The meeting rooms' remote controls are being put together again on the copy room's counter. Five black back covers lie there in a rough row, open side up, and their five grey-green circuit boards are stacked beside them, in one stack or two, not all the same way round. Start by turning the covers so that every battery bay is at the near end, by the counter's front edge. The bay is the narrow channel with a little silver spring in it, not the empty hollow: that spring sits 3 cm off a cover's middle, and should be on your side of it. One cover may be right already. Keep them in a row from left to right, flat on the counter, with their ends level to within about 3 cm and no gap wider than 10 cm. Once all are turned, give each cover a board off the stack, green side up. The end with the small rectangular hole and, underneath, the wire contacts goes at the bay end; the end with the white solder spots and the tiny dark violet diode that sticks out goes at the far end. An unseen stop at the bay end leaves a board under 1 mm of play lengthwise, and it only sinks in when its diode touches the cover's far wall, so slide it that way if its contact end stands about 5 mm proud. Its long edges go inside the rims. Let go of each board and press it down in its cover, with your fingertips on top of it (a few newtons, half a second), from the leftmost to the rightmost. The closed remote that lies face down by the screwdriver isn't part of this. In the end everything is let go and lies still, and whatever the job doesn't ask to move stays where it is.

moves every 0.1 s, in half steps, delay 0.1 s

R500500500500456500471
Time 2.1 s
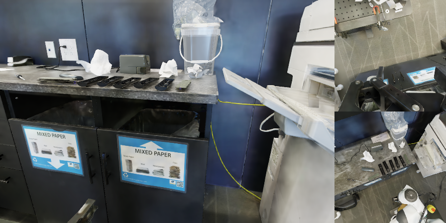C519 R416470349485598490411491544088e426393236

R502500499500410500471
R503500500499376498474
R506496501497360500483
R507494503497354500492
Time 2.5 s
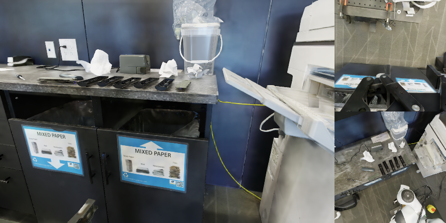C519 R415471349491599487400491503062e428393238

R508492504496350498500
R508490504496350498500
R507490503496348498500
R508490501496348498500
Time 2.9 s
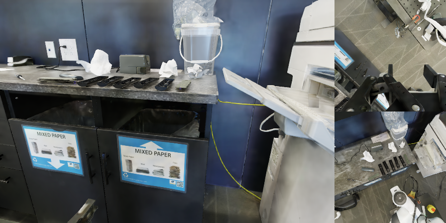C519 R415472349503599484426492433058e432392241

R508490501497348500500
R511494512500384500500
R514500519501420502500
R523514545504442502500
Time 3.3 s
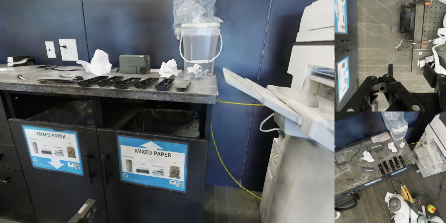C519 R415471350513598487481490402058e434391242

R526526567505448504500
R522526561504460502500
R522534568502464503500
R520534576502466503500
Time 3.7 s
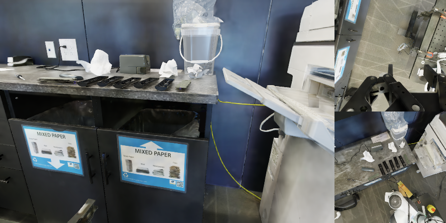C519 R418474357514599493510492401058e435391246

R521534588502464503500
R523536594501464502500
R524540598501464502500
R522542600501464502500
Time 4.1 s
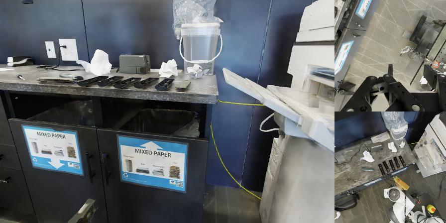C519 R421480368512599496527493404058e434390254

R516530577501474502500
R518532576501474502500
R517534579503472500500
R519540588501468502500
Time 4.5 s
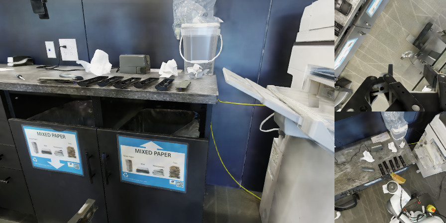C519 R424487378511599498540494408058e433390264

R517532574501474502500
R518538576501474502500
R517540582502472503500
R519546588501470504500
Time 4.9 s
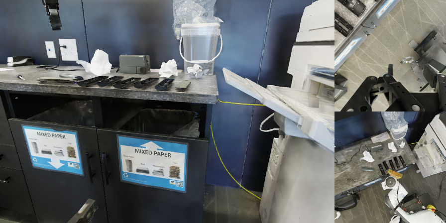C519 R426493388511599500552494415058e432392274

R515538576501476504500
R516540577499476506500
R517542582500474507500
R518546590500470507500
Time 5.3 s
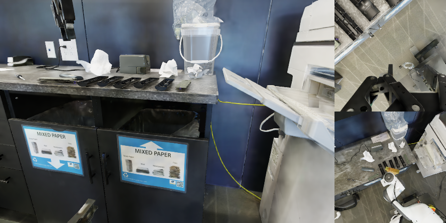C519 R429500397510599501563494422058e431395284

R516540577500476507500
R516542580499474506500
R516544584500472507500
R517546592500470507500
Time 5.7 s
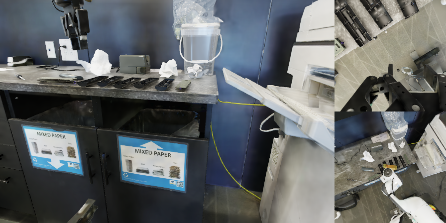C519 R431506407509600501573494432058e430399294

R513538579500476507500
R512538582500476507500
R511540588500472507500
R512542595500468507500
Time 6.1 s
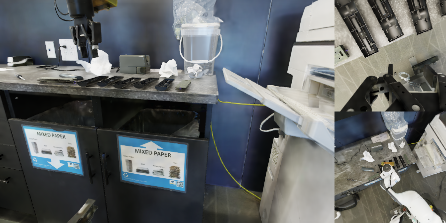C519 R434512415508600501580495440058e430404302

R509534577500476507500
R511534581499476508500
R511532583497472510500
R510530586497470510500
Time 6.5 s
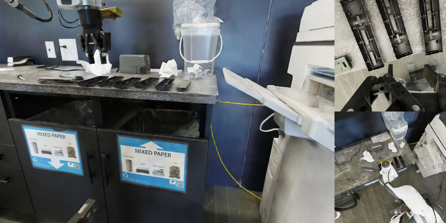C519 R437519427506600503588496453058e431412313

R509524570496476508500e539568561
R507522564496478508500e544568554
R509518557496478505500
R514512554498478504500
